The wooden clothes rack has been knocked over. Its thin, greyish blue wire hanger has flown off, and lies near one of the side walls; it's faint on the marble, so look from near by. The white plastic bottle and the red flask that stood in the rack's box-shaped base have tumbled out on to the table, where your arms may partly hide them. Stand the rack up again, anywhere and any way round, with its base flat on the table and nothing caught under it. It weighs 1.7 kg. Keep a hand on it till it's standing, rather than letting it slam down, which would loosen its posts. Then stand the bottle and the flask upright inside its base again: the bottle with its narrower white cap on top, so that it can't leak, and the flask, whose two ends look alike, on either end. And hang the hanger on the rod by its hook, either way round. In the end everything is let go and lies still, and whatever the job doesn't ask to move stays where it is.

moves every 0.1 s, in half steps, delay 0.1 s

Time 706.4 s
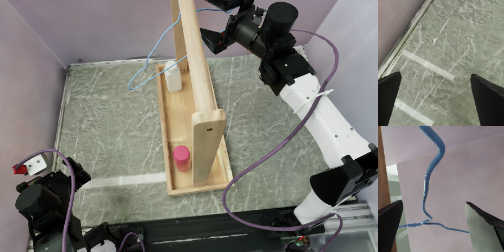C567 R510590368429499571480596480082 L405660284450544575583499556086

R502490504
R502490502
R502490502
R500490502
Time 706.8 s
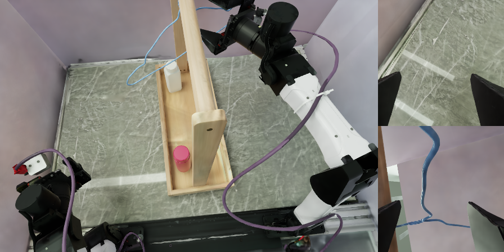C567 R510590369429499571479596480085 L405660284450544575583499556086

R517492487
R536494471
R561502461
R580498448502500500500
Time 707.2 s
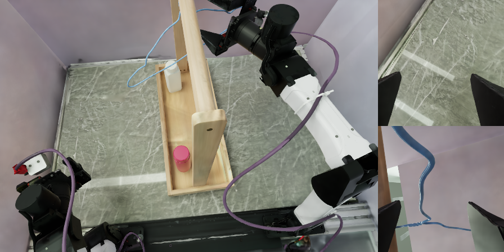C567 R512592369430500572479595478085 L405660284450544575583499556086

R575480444506498502500
R573480444508496503500
R569494445508494503500
R566512453504492500500
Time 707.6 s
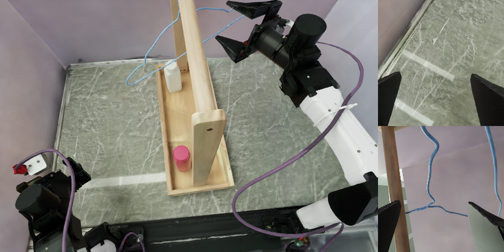C567 R525592364432500574477595479085 L405660284450544575583499556086

R549512464504492500500
R537504463504492500500
R527500460506492500500
R525502458504492500500
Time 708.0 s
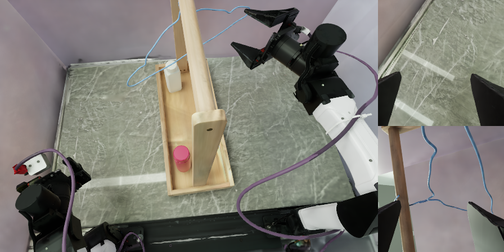C567 R535595361432500574477595479085 L405660284450544575583499556086

R527498462506494500500
R523496466506494500500
R517500469504494500500
R512502471502494500500
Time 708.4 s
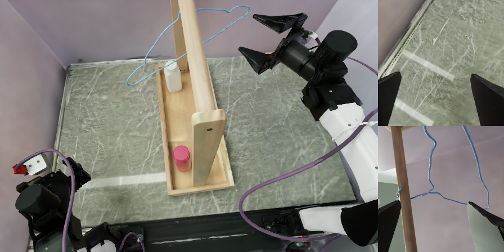C567 R540596358432499573477595480085 L405660284450544575583499556086

R512502473502494500500
R512502473502494500500
R512500475
R506500476
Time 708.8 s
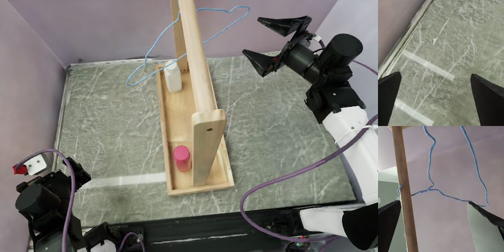C567 R542597356431498573476595480085 L405660284450544575583499556086

R502498480
R497498482
R497500484
R497500484
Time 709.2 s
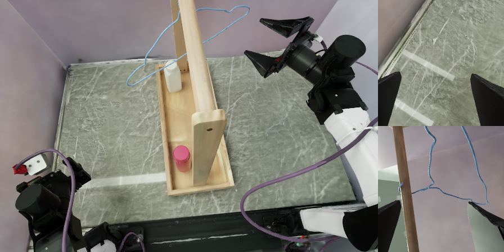C567 R543597356431498572476595480085 L405660284450544575583499556086

R497500484
R499498486
R499498490
R498500496
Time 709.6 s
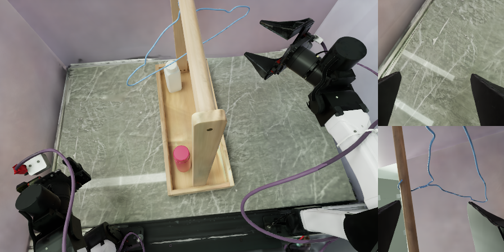C567 R543596354430498571477595480085 L405660284450544575583499556086

hold
R500504502
R500504502
R500504502
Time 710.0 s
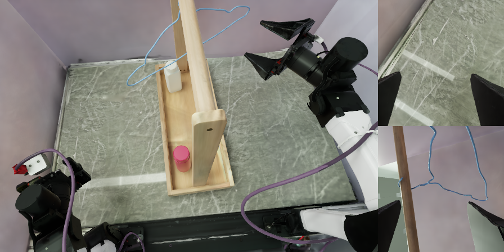C567 R543596353430497571477595481085 L405660284450544575583499556086

hold
hold
hold
hold
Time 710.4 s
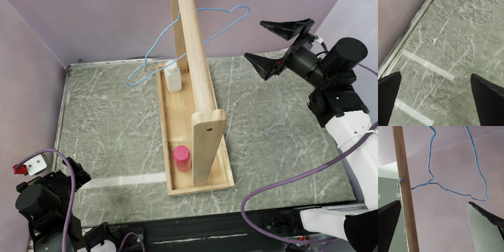C567 R543596353430497571477595480085 L405660284450544575583499556086

hold
hold
hold
hold
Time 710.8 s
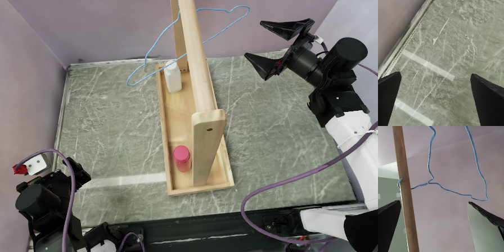C567 R543596353430497571477595480085 L405660284450544575583499556086

hold
hold
hold
hold
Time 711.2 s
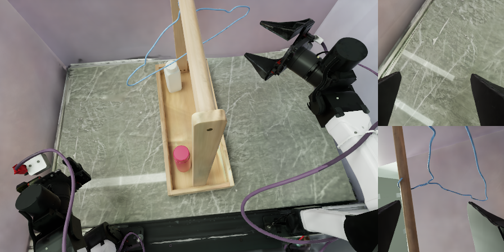C567 R543596353430497571477595480085 L405660284450544575583499556086

done
